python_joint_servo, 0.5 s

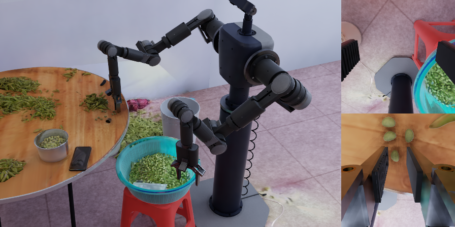R joints -29 87 70 -61 21 119 15, 596 -222 27, -1 1 -100, 6 -100 -1, 20. L joints -130 -105 89 -104 22 146 -33, 453 418 30, -5 2 -100, 66 -75 -5, 75. Camera 919 1472 1157, -29 -77 -56, -94 35 0
right.servo_j([-0.513, 1.526, 1.229, -1.068, 0.372, 2.073, 0.256])
right.gripper.move(0.020)
left.servo_j([-2.272, -1.828, 1.555, -1.814, 0.390, 2.549, -0.569])
left.gripper.move(0.075)

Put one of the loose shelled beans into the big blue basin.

right.servo_j([-0.523, 1.526, 1.225, -1.068, 0.369, 2.063, 0.258])
right.gripper.move(0.021)
